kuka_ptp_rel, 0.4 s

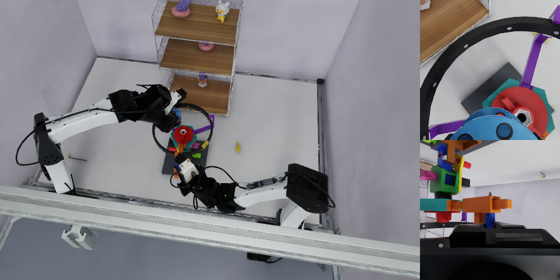R joints 88 83 39 26 37 8, 120 -1 194, 64 73 -26, -76 65 -5, 13. L joints -58 98 101 -56 -12 -14, 271 43 263, 50 -37 -78, -64 -77 -5, 51. Camera -390 -180 1202, 53 7 -84, 15 -99 1

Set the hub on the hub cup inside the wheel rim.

R: GRIP(0.0)
L: PTP_REL {A1 -1.54, A2 0.82, A3 -0.71, A4 0.84, A5 0.07, A6 0.63}
L: GRIP(10.4)
